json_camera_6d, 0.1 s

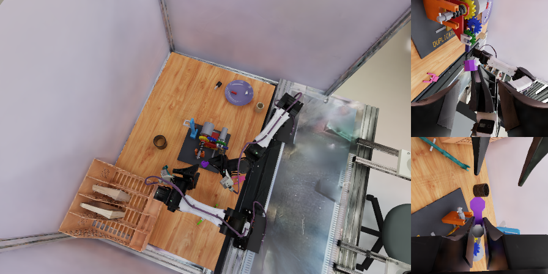R 26 125 1176, -93 21 30, -36 -59 -72, 14. L -45 156 1137, 28 -69 67, -1 -70 -72, 59. Camera 1349, 0 -30 -95
{"right": {"position": [0.026, 0.125, 1.176], "rotation": [-0.028, 0.780, -0.625, -0.363, -0.591, -0.721], "gripper": 0.014}, "left": {"position": [-0.045, 0.156, 1.137], "rotation": [-0.959, -0.197, 0.204, -0.009, -0.699, -0.715], "gripper": 0.059}}

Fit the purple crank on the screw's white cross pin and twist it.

{"right": {"position": [0.018, 0.125, 1.160], "rotation": [-0.168, 0.721, -0.672, -0.228, -0.691, -0.686], "gripper": 0.000}, "left": {"position": [-0.049, 0.164, 1.141], "rotation": [-0.956, -0.115, 0.271, -0.092, -0.756, -0.648], "gripper": 0.059}}
